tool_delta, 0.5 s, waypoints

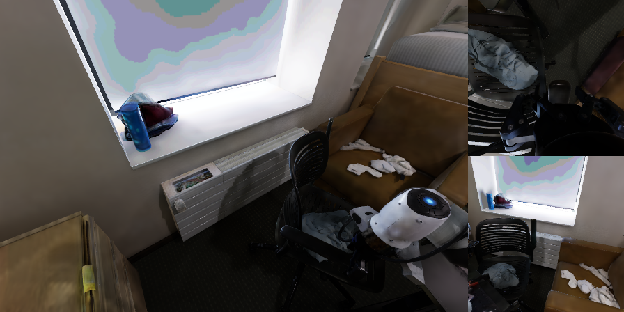R 390 661 240, -5 100 3, -53 0 -85, 88. Camera 570, 1 66 76, 100 -2 0

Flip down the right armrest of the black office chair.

R496499425500500500499
